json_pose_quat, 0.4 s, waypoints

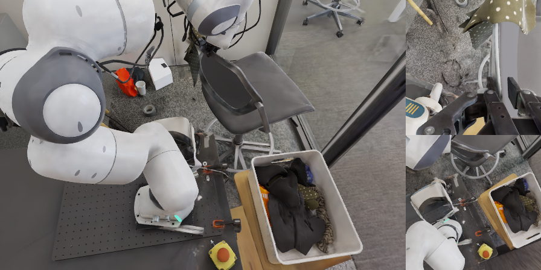R 172 414 505, -16 42 -90, 91 40 3, 22. Camera 76 -287 1028, 5 56 -83, 100 -9 0
{"arm": {"position": [0.172, 0.414, 0.505], "rotation": [0.183, -0.529, -0.818, -0.136], "gripper": 0.022}}

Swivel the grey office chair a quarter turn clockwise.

{"arm": {"position": [0.163, 0.412, 0.501], "rotation": [0.180, -0.530, -0.821, -0.117], "gripper": 0.005}}
